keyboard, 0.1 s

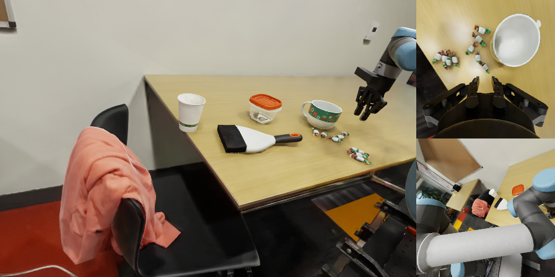R 640 314 865, -1 100 7, -7 -7 100, 32. Camera 421, 8 51 86, 99 -16 0

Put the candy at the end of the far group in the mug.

> a2 f5 w1 i2 q3
